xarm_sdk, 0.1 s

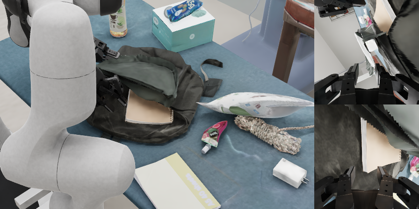R 347 59 73, 40 -41 -82, 56 -59 58, 40. L 443 181 136, 44 -89 -16, 28 30 -91, 30. Camera -249 -767 999, 50 54 -68, 73 -68 0
right.set_servo_cartesian([346.8, 59.3, 73.1, 144.8, -0.3, 43.6])
right.set_gripper_position(397)
left.set_servo_cartesian([442.6, 181.2, 136.1, -100.0, 22.4, -157.6])
left.set_gripper_position(300)

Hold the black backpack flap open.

right.set_servo_cartesian([347.0, 59.7, 72.8, 144.9, -0.2, 43.6])
left.set_servo_cartesian([442.7, 181.3, 135.9, -100.0, 22.5, -157.7])
left.set_gripper_position(299)
